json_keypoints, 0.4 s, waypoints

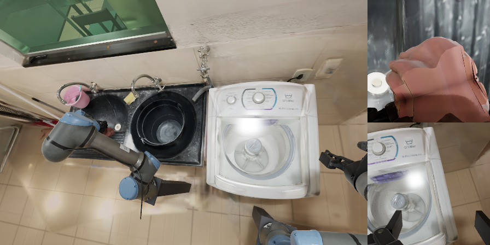R 369 -434 437, 50 2 -87, 0 -100 -2, 87. L 247 886 -51, -18 -3 -98, -96 -23 18, 72. Camera 192 -156 1120, 23 35 -91, 30 -91 -28
{"right": {"points": [309.2, -436.1, 541.3, 369.2, -380.1, 438.7, 369.2, -487.1, 436.2]}, "left": {"points": [268.4, 890.4, 66.6, 202.9, 875.7, -43.0, 291.3, 896.8, -59.7]}}

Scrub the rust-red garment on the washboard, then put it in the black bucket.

{"right": {"points": [309.1, -436.2, 541.4, 369.2, -379.8, 438.9, 369.3, -487.4, 436.2]}, "left": {"points": [258.0, 885.3, 67.2, 211.7, 874.2, -46.1, 261.9, 886.1, -55.6]}}
